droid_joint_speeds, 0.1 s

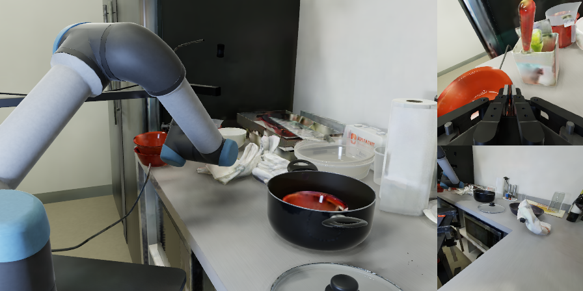R joints -183 -36 81 -187 -53 -4, 853 239 100, 66 57 -49, 48 -82 -31, 3. Camera -318 -477 455, 87 41 -27, 43 -90 0

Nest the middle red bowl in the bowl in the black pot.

[-0.02, 0.00, 0.03, -0.25, 0.04, 0.12, 1.00]
